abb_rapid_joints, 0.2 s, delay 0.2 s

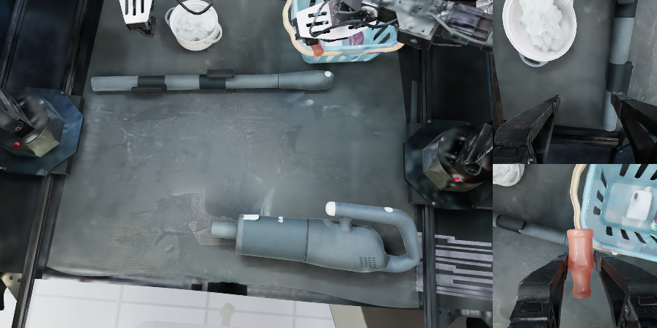R joints -27 -8 22 -9 53 49, 194 -128 193, 28 30 -91, 35 -92 -19, 27. L joints 43 -4 20 -5 67 36, 225 210 158, 0 -12 -99, -99 -15 2, 56. Camera -265 -30 906, 25 2 -97, 8 -100 1
T_ROB_R: MoveAbsJ [-27.2,-8.2,21.7,-9.2,52.8,49.3], vmax, fine, tool0;
T_ROB_R: g_MoveTo 27.1;
T_ROB_L: MoveAbsJ [43.0,-3.6,20.4,-5.2,67.4,35.8], vmax, fine, tool0;
T_ROB_L: g_MoveTo 55.8;

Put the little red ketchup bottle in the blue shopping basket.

T_ROB_R: MoveAbsJ [-47.1,-4.2,21.3,-1.1,50.3,37.3], vmax, fine, tool0;
T_ROB_R: g_MoveTo 0.0;
T_ROB_L: g_MoveTo 57.1;
